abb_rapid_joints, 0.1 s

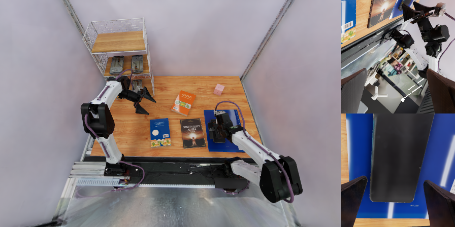R joints 16 64 29 -29 12 6, 220 -287 45, 49 -10 -87, 8 -98 16, 83. L joints -2 110 94 -78 57 -23, 318 143 209, -7 -84 -54, 42 -52 74, 83. Camera -114 11 864, 51 2 -86, 2 -100 -1
T_ROB_R: MoveAbsJ [15.9,63.9,29.1,-29.5,12.2,6.0], vmax, fine, tool0;
T_ROB_R: g_MoveTo 83.5;
T_ROB_L: MoveAbsJ [-2.1,110.4,93.7,-77.5,56.8,-22.8], vmax, fine, tool0;
T_ROB_L: g_MoveTo 83.4;

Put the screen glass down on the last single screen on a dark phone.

T_ROB_R: MoveAbsJ [11.4,61.4,25.6,-26.9,6.6,8.1], vmax, fine, tool0;
T_ROB_R: g_MoveTo 84.0;
T_ROB_L: g_MoveTo 84.0;
